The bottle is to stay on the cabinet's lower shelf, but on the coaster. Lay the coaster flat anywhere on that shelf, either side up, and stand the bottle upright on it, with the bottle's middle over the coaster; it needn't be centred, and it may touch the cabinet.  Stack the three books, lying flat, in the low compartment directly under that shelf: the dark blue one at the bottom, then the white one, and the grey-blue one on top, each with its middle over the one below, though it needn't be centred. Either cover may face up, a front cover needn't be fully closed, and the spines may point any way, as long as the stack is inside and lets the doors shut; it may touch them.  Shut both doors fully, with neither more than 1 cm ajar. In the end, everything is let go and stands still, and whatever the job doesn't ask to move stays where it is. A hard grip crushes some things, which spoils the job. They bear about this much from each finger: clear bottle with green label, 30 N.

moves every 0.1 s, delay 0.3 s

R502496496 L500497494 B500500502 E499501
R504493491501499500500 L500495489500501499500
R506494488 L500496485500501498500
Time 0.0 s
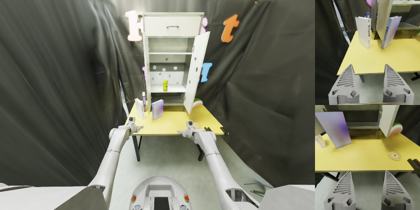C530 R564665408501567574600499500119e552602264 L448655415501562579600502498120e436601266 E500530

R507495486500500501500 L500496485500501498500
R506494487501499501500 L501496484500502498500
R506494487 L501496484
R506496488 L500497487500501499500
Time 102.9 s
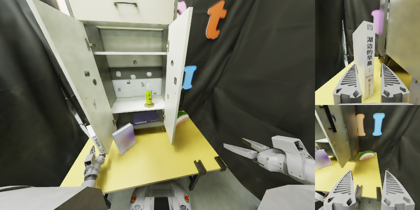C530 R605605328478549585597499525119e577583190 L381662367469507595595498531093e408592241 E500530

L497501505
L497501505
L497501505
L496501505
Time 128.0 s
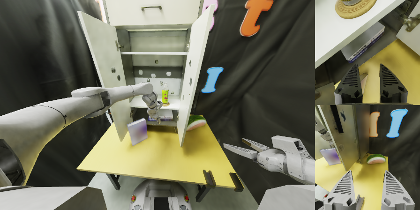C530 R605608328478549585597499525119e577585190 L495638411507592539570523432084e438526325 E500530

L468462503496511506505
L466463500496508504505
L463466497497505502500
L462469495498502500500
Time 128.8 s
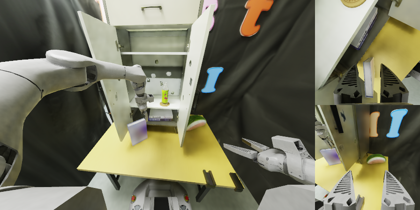C530 R605608328478549585597499525119e577585190 L469620403502597522550519415089e434502321 E500530

L485498498501497498500e489492493
L489499499502496497500
L487502498502496498500
L489503498501497498500
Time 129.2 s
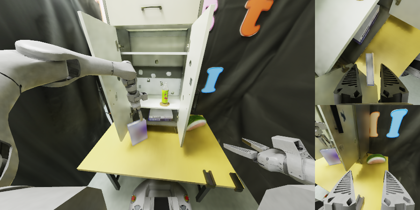C530 R605608328478549585597499525119e577585190 L462617400504598521552516416089e426498317 E500530

L491504497
L493504497500498499500
L494504498
L494504498501498499500e497496497
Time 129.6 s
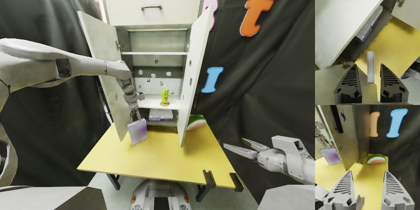C530 R605608328478549585597499525119e577585190 L458617399506597523556516419089e421497315 E500530

L494504498e497496496
L495498503502499499500
L497499502
L498500502
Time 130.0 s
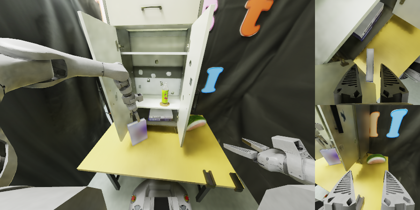C530 R605608328478549585597499525119e577585190 L456619398506597523558515420089e419497314 E500530

L500500502
L500499502
L499499502
L499499502
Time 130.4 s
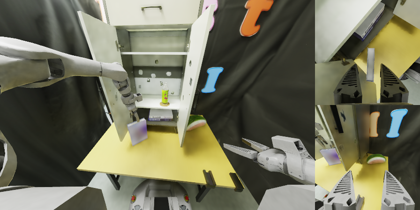C530 R605608328478549585597499525119e577585190 L455619398507597524559515421089e418497314 E500530

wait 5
L502511502499500500500
L504521504498500499500
L504528503
L503528502498500500500
L503527501
L503524500
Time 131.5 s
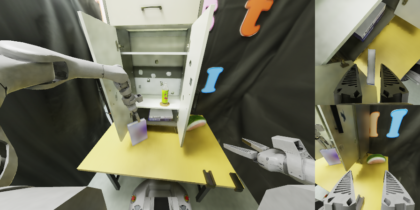C530 R605608328478549585597499525119e577585190 L456623400508597524559514421089e420499315 E500530

L501516499
L500513500
L500513501
L501513500
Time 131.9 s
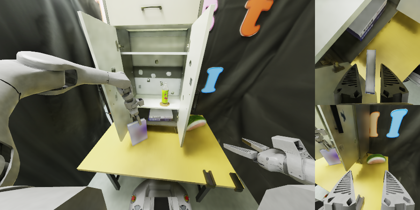C530 R605608328478549585597499525119e577585190 L458632401508597522559513421089e423505318 E500530

L500509499
L500507500
L500507500
L500508500
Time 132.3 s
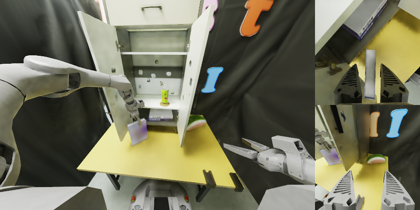C530 R605608328478549585597499525119e577585190 L458636401508597522559513421089e424507319 E500530

L500508500
L500508501
L499506500
L499504500500500501460
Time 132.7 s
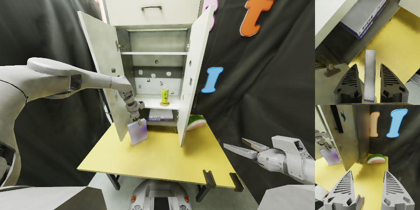C530 R605608328478549585597499525119e577585190 L459638401508597522560513421089e424508320 E500530

L499503500500500501460
L499502499499500500460
L499502498499500500460
L499502498500500500460
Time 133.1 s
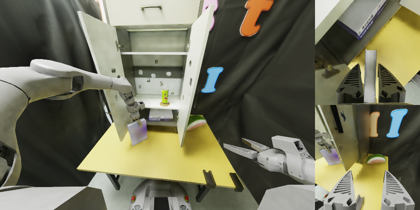C530 R605608328478549585597499525119e577585190 L459639402508597522559513421045e425509320 E500530

L499502498500500500460
L499501498499500500460
L499501498
L499502498
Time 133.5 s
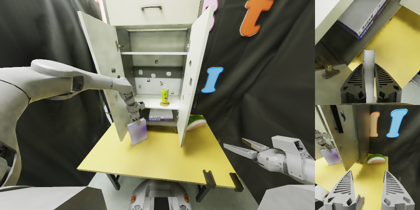C530 R605608328478549585597499525119e577585190 L459639402508597523559514421042e425509320 E500530

L500501498
L500501498
L499501498
L499501498
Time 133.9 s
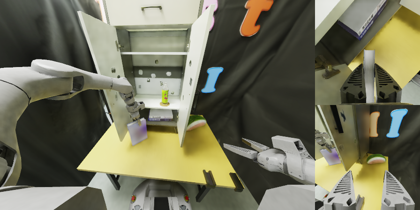C530 R605608328478549585597499525119e577585190 L459639402508597522559513421042e425509320 E500530

L500501498
L500501498
L500499497
L499497497
L499495496
L499494496
L510494496500495501490
L520494496501491501490
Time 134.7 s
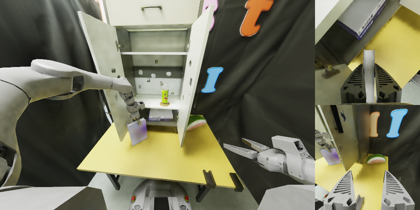C530 R605608328478549585597499525119e577585190 L458639401508597522559513420042e425509320 E500530

L526497495501491500490
L522499494500490500490
L523499496500490500490
L523499499500490500490
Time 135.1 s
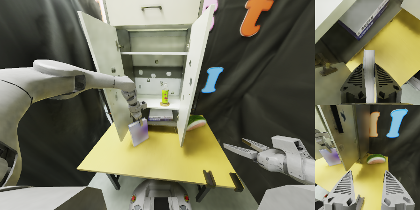C530 R605608328478549585597499525119e577585190 L464638399505597522567513427042e427510321 E500530

L524499500500490500490
L525498502501490500490
L526498504501490500490e527500505
L524498505501490500490e529499504
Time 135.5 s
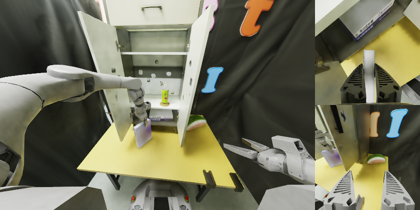C530 R605608328478549585597499525119e577585190 L472638397502598522576513436042e432512323 E500530

L500500500500500500490 B500500500
L500500500500500500490
L497499498
L501499500
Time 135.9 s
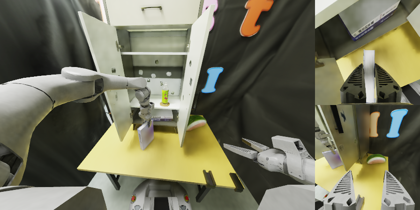C530 R605608328478549585597499525119e577585190 L478639396499598521582513445042e438514324 E500530

hold
L501498502
L501499501
L502499500501500500490
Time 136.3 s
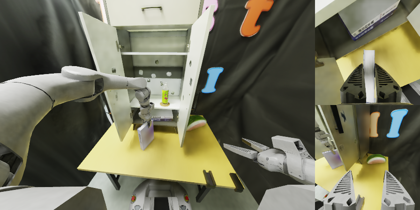C530 R602605332478549584597499526119e575583193 L473637397498598521583513446042e435511326 E500530

L502499499
L502500499502500500490
L502499500502500500514
L502499501501500500508e502495500
L501499501500500500507e504496500
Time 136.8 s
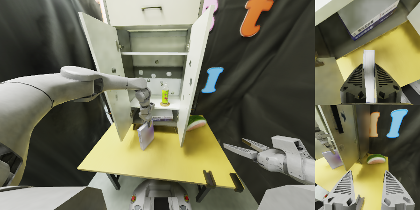C530 R602605332478549584597499526119e575583193 L473637396498598522583514446042e434511326 E500530

L503497503
L502497503
L502498502
L500499502500499500521
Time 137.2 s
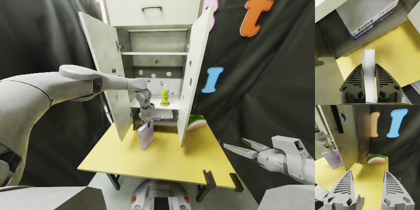C530 R602605332478549584597499526119e575583193 L474637396497597522583515446048e434510325 E500530

L500499502500500500521
L500500500500500500512
hold
hold
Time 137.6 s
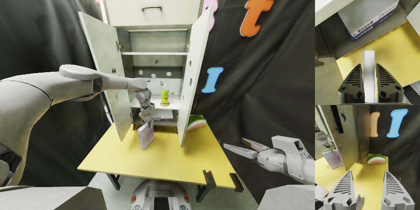C530 R602605332478549584597499526119e575583193 L474637396498597522583514447062e434510325 E500530

hold
hold
L500500500500500500521
L500500500500500500521
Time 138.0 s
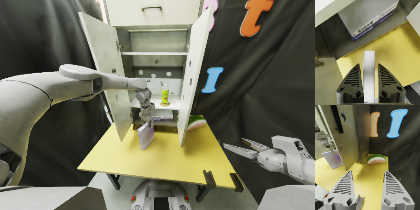C530 R602605332478549584597499526119e575583193 L474637396498597523583514447069e434510325 E500530

L500501500500500500511
hold
hold
hold
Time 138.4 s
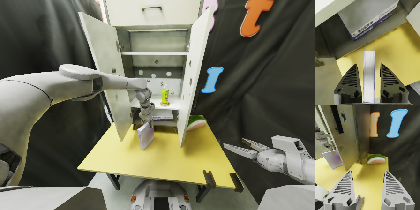C530 R602605332478549584597499526119e575583193 L474637396498597522583514447088e434510325 E500530

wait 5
L498491499
L496481497500500499500
L495472496
L494468496501501499500
L495460494
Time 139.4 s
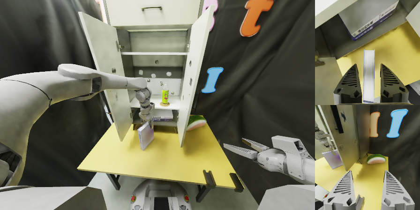C530 R602605332478549584597499526119e575583193 L473634395498597522583514447089e432508325 E500530

L495454493
L502455487503502495500
L509459479505504492500
L514479474506504490500e454490475
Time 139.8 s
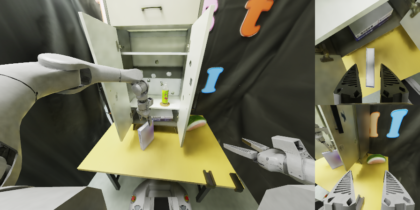C530 R602605332478549584597499526119e575583193 L472622393499597523583513446089e426501321 E500530

L518496473507503489500e455503477
L516504477506502490500
L515510478507501491500
L516516477508501491500
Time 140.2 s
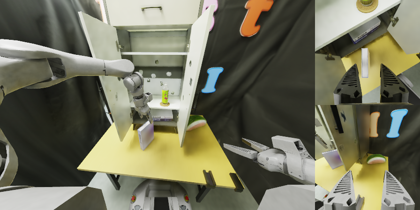C530 R602605332478549584597499526119e575583193 L476611383511595529581508443089e412496313 E500530

L515517476506501491500
L511522477506500491500
L510526478508499491500
L509525477507499492500
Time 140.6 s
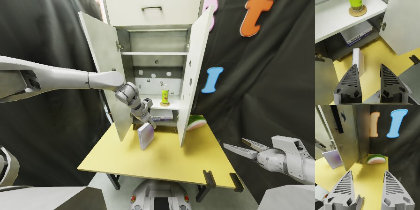C530 R602605332478549584597499526119e575583193 L484616373525589539581503441089e397504305 E500530

L504527479506498492496
L501531481508497492500
L500530481506497492500
L496531481506497492500
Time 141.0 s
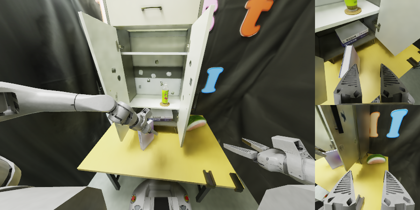C530 R602605332478549584597499526119e575583193 L487624367533581549581502442088e389514299 E500530

L492533484508497492500
L492532483506497492500
L486531485506498492500
L480530486508500491500
